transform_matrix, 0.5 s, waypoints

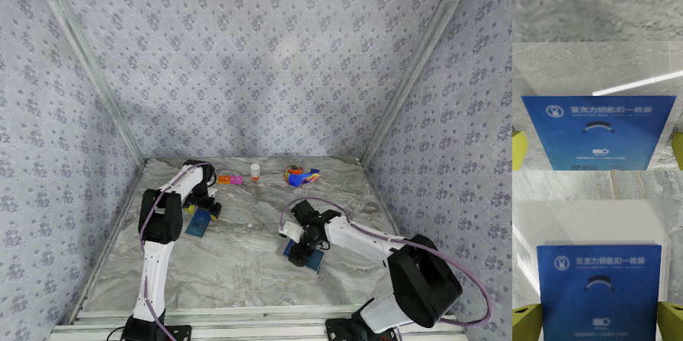R 244 -154 36, 10 15 -98, 83 -55 0, 75. L 415 220 13, -18 6 -98, -31 -95 0, 92. Camera -76 25 811, 68 -3 -73, -3 -100 1
right matrix: 0.542 0.834 0.099 0.244 0.821 -0.551 0.148 -0.154 0.178 0.001 -0.984 0.036; gripper: 0.075
left matrix: 0.935 -0.309 -0.175 0.415 -0.304 -0.951 0.058 0.220 -0.185 -0.001 -0.983 0.013; gripper: 0.092

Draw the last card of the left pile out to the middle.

right matrix: 0.542 0.834 0.099 0.244 0.821 -0.551 0.148 -0.154 0.178 0.001 -0.984 0.035; gripper: 0.091
left matrix: 0.936 -0.306 -0.172 0.417 -0.301 -0.952 0.055 0.219 -0.181 0.000 -0.983 0.013; gripper: 0.076
